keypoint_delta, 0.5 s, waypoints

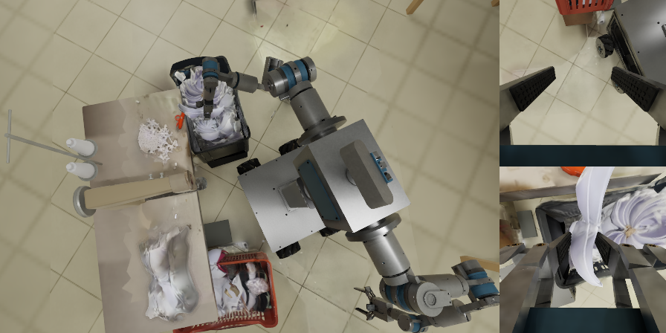R -227 1325 487, -21 98 0, -8 -1 100, 42. L 556 1498 -460, -38 93 -1, 0 1 100, 91. Base. Camera 1394, 0 99 16, 100 0 0

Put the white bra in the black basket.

R543508494496500541502501456 L500500500500500504500500495 B500500500
